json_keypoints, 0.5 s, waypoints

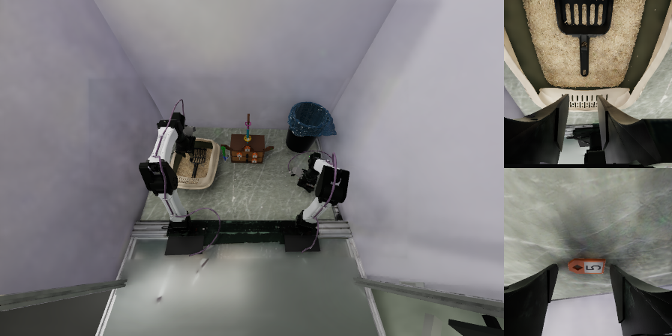R 259 -414 13, -1 -1 -100, 92 -39 -1, 72. L 375 320 174, 21 -2 -98, -9 -100 0, 36. Camera -164 2 957, 50 -5 -86, -2 -100 4
{"right": {"points": [260.2, -413.4, 132.8, 216.7, -396.7, 13.1, 301.4, -432.2, 12.6]}, "left": {"points": [349.0, 323.2, 291.4, 372.2, 292.3, 174.4, 377.4, 348.1, 174.1]}}

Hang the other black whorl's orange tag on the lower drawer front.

{"right": {"points": [258.8, -410.2, 149.4, 233.3, -400.9, 29.3, 284.3, -422.2, 29.5]}, "left": {"points": [349.0, 322.7, 291.4, 371.8, 292.2, 174.2, 377.3, 348.4, 174.2]}}
